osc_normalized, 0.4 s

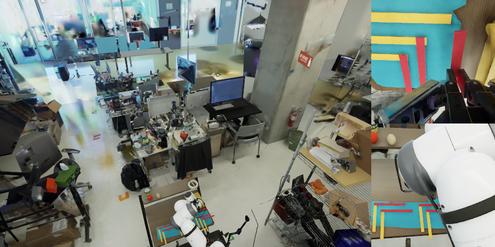R 600 -172 57, -1 -37 -93, 100 3 -2, 11. Camera -528 370 2040, 77 -27 -57, -33 -95 0

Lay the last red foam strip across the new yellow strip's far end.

[-0.012, -0.009, -0.075, -0.003, 0.003, -0.013, 1.00]
